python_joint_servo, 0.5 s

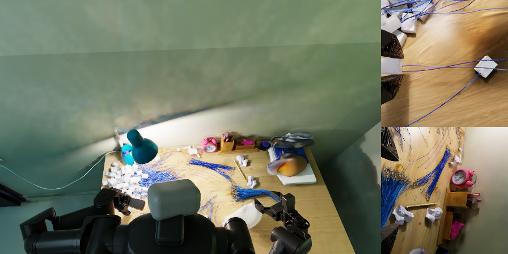R joints 32 -9 -59 -139 -2 44 78, 271 -437 221, 74 34 -58, 40 -92 -2, 92. L joints 5 75 -38 -143 -27 47 -64, 222 263 50, -1 -9 -100, -97 25 -1, 24. Camera -106 -42 1388, 56 -1 -83, 1 -100 3
right.servo_j([0.552, -0.150, -1.027, -2.417, -0.042, 0.761, 1.367])
right.gripper.move(0.092)
left.servo_j([0.091, 1.313, -0.664, -2.495, -0.472, 0.816, -1.125])
left.gripper.move(0.024)

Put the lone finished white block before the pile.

left.servo_j([0.131, 1.486, -0.662, -2.474, -0.446, 0.509, -1.025])
left.gripper.move(0.000)
